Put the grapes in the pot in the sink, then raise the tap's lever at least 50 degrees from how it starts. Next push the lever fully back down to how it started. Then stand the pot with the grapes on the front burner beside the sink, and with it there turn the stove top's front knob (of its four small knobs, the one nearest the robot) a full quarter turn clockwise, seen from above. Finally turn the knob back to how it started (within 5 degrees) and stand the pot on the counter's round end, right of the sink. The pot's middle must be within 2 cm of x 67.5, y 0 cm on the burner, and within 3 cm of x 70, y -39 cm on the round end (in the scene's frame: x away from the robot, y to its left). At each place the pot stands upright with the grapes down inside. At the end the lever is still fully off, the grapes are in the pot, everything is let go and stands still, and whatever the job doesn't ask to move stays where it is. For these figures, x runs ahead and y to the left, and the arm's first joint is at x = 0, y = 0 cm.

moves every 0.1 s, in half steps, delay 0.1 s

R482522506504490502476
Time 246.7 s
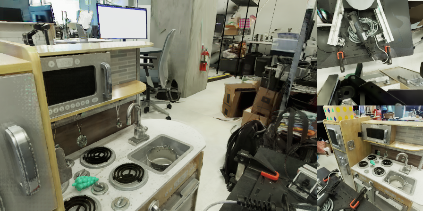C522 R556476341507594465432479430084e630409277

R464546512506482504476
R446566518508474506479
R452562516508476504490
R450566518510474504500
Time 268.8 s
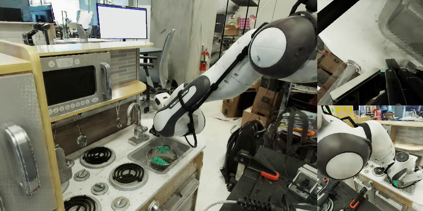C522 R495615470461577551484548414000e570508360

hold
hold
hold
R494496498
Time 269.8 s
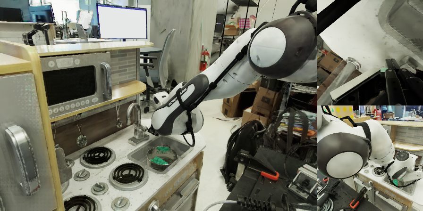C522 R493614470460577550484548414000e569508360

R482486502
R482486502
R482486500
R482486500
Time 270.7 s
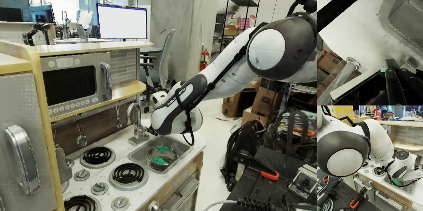C522 R493614470462578550485548414000e568508359

R482486500
R482486500
R482486500
R482486500
R478488498
R476492494
R474494496
R472498496
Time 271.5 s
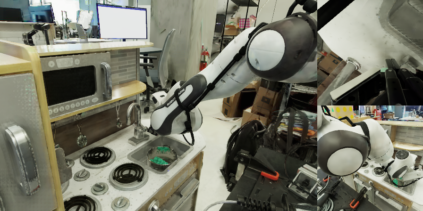C522 R493614470462578550485548414000e568508359

R470502498
R468504500
R468506500502500506500
R468508500504500506500
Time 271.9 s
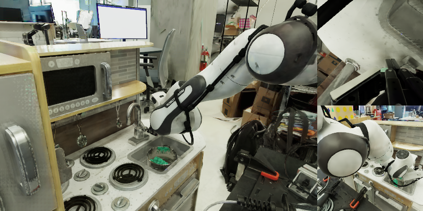C522 R492615471463579549485547413000e568510358

R468504500504500506500
R470500498504500506500
R472496496504500506500
R472494496502500506500
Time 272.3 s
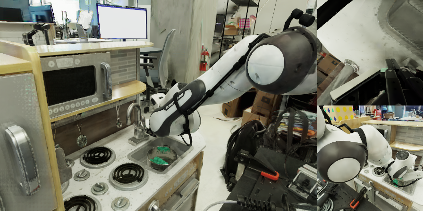C522 R492616471463578550485548413000e568514357

R474494496
R474492496
R474492496
R474492494
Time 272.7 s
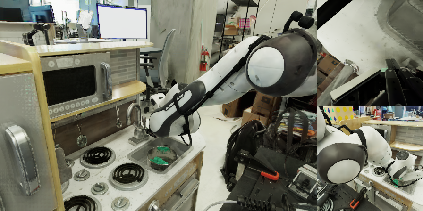C522 R491617471463578550485548413000e568514357

R474492494
R474492494
R474492494
R474492494
R474492496
R478482492
R484474490
R486468490
R490464488
R492462488
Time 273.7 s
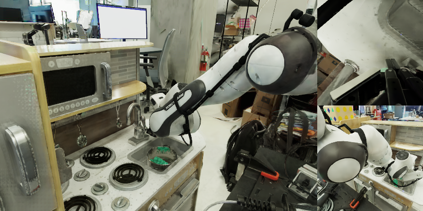C522 R492616471463578550485548413000e568513357

R492460488
R494458488502500506500
R496458488504500506500
R504464490504500506500
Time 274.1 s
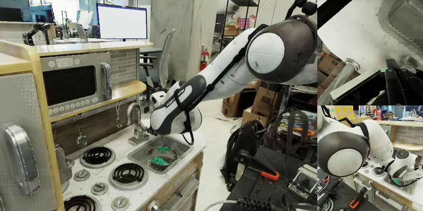C522 R492614470463579549485547413000e568508359

R512472492504500506500
R520476492
R528482490
R534470480
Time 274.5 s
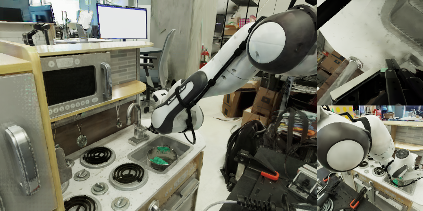C522 R493611470462577551483548414000e568504360

R540460468
R536446458
R528434450498494498500
R514424446496494498500
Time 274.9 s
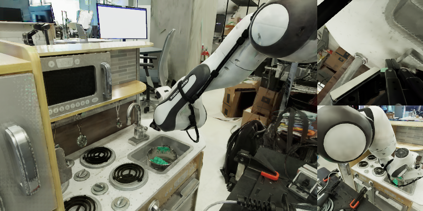C522 R495606469461576552481549415000e568496362

R506418442496496498500
R510440450
R516466458
R524490468
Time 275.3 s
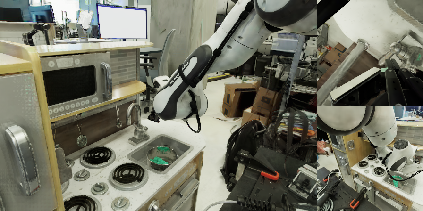C522 R493596466460576551483549414000e568484362

R528504476
R528508480
R526504486
R522504486
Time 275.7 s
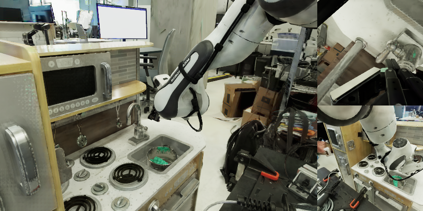C522 R493594463460577551483548414000e568480362

R516502488
R508502492
R504500496
hold
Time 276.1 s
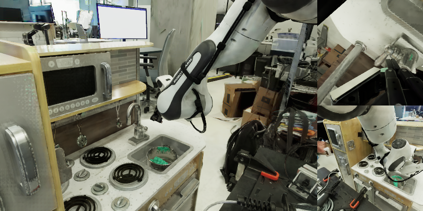C522 R496594462461577551483548414000e568478362

hold
R496502500
R496502500
R496502500
R496502500
R496502502
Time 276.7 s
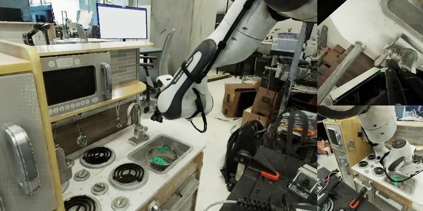C522 R496594462461577550483548414000e569478362

R498502502
R498504502
R500504502
R498504502
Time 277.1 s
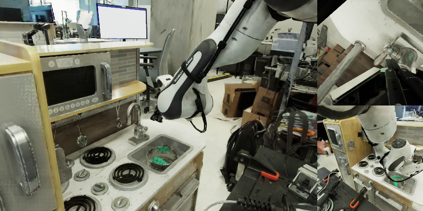C522 R496594462461577550483548414000e569478362

R498504502
R498504502
R498512488494514500536
R496522476486528500536
R494528462480540498533
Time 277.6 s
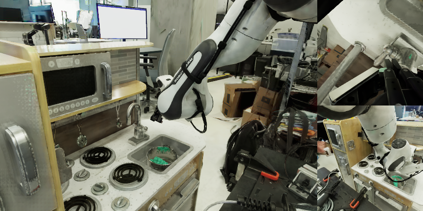C522 R496595461461577550480546414008e567478361

R490530452476544496523
R486526448474546496514
R492522452474548498500
R498518456474550498500
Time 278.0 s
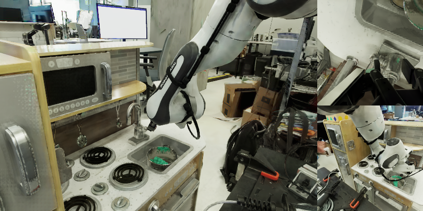C522 R495601454472583548462536415036e557478354

R502516460476550498500
R502518460476550498500
R500520458476550498500
R498524458476550498500
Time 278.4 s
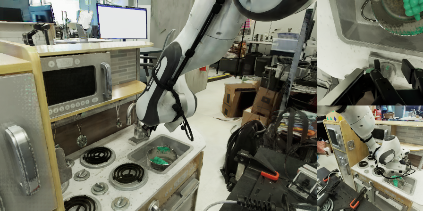C522 R495604447484589542442526423036e547477345

R496526460476550500500
R492526460476550500500
R490526462476550500500
R488522464478546500500
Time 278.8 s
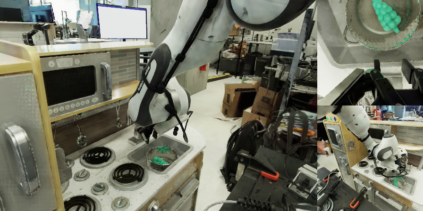C522 R495609440494594533424517437036e543479340

R486520468480540500500
R486516474482534500500
R488510484488524500500
R488506488490520502500
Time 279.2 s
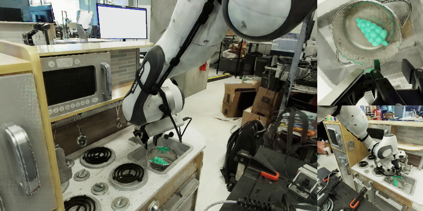C522 R495612435500597524414512451036e541481338

R488506488490518502500
R486506484490520500500
R486506482490520500500
R486506482490520500500
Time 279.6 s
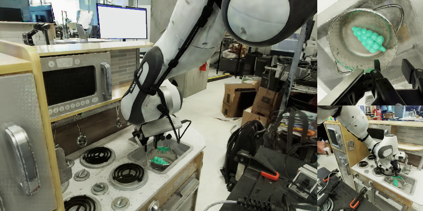C522 R495614433502598520409510459036e541483338

R486504484492516500500
R486500490494510500500
R486498494496506500500
R488496496
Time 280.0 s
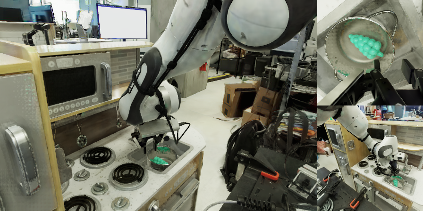C522 R495615431503598517407509465036e541484337

R488494496
R488494496
R488494498
R492498498
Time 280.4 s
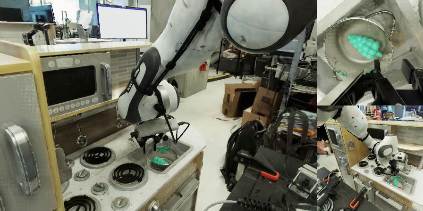C522 R494615431503599516406508466036e540484337

hold
hold
R504502502
hold
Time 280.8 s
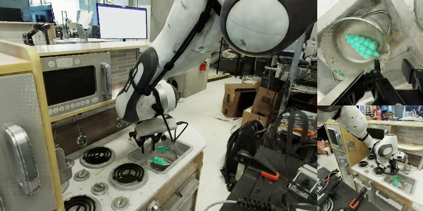C522 R493615430503599516406508466036e540485336

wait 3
R498516500
R496532500
R494534502
R496540502
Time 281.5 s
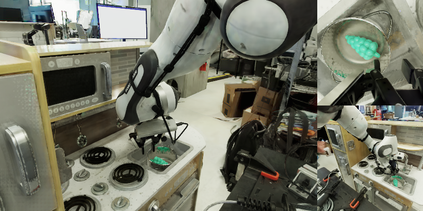C522 R493616430504599516406509466036e540486336

R496540504
R496536504
R496526504
R496522504
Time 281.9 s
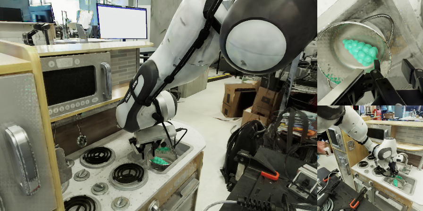C522 R493621430504599516407510466036e540490337

R496520504
R496522502
R496522502
R496524502
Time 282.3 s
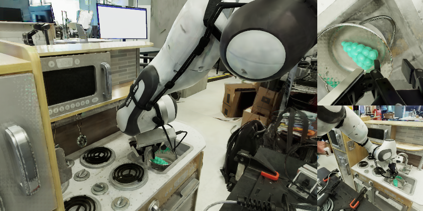C522 R493624430505599516407510465036e541493337

R494520502
R494514504
R494508504
R494504504
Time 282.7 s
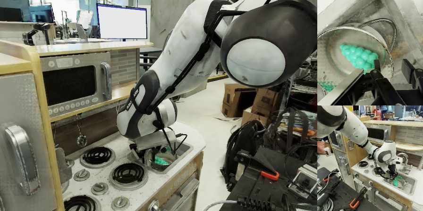C522 R494627430505599516407510465036e541495338

R494502504
R496502504
R498502504
hold
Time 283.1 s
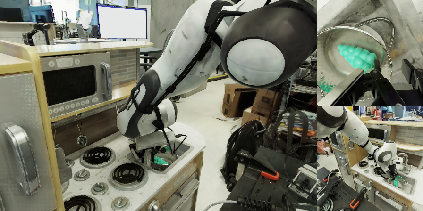C522 R493627430503599515406508466036e542496338

hold
hold
hold
hold
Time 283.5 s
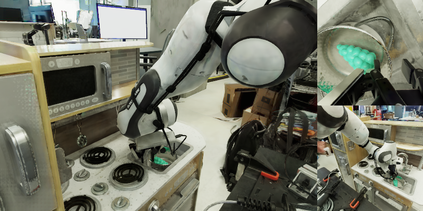C522 R493627430503599515406508466036e542496339

hold
hold
hold
hold
R502498500500500500464
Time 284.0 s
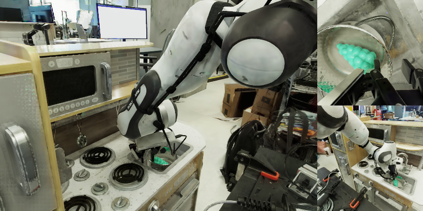C522 R493627430503599516406508466036e542496339

R502498500500500500464
R502498500500500500468
R502498500500500500478
R502498498500500500488
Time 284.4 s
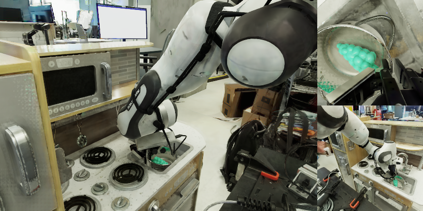C522 R493627430503599516406508466009e542496339

R502500498498500500494
R502500498498500500494
R502500498498500500494
hold
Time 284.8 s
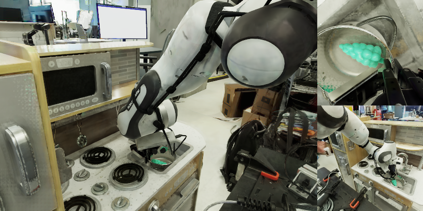C522 R493627430503599516406508466006e542496339

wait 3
R502452500
R500406502
R498360504
R496328500
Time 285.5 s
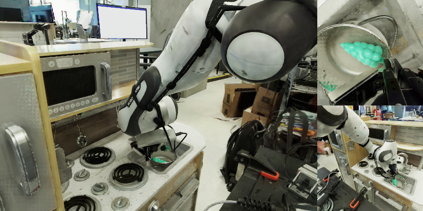C522 R493623432502599516406508467006e542492339

R496342474498484498494
R498368446496468496494
R503418420496456494494
R503458410496450494494
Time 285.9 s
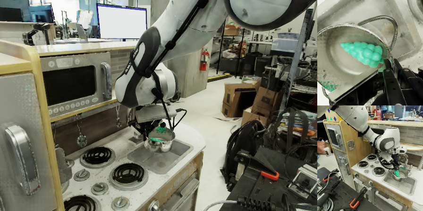C522 R489602433499599517409506459006e541476337

R501480410500446496494
R499488418502444496494
R498488424502444498494
R496482430502444498494
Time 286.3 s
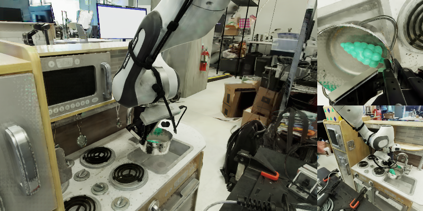C522 R488601421497599515423507437005e541467333

R496478434502444500494
R496478438502444500494
R498478442502444500494
R500478444502444502494
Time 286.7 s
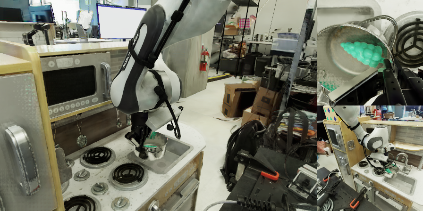C522 R486601410494599513444507418005e542461332

R500480448502444502494
R502480450502446502494
R502482452502446500494
R502482454502446500495
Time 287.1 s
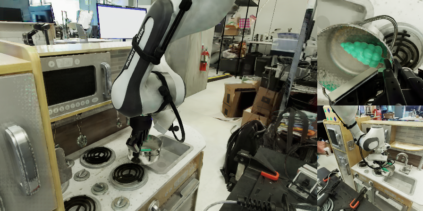C522 R484601402490599510469507405005e544457333

R502484456502444502494
R504484458502444502494
R506486460504444502494
R506486462504446502494
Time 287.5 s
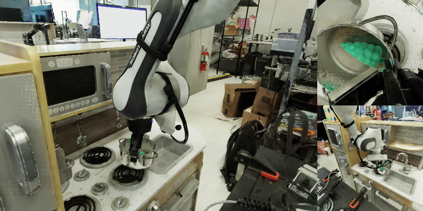C522 R483601395487599507496506400005e547454335

R506494462504446500494
R504500464502452500494
R506502474502462500494
R506508486504474502494
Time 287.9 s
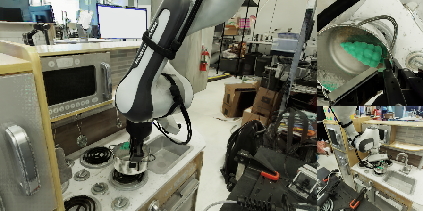C522 R483601388485599503522506403005e549453337

R508510496504484502494
R508514500504490502494
R506518502504492500494
R504522504504492500494
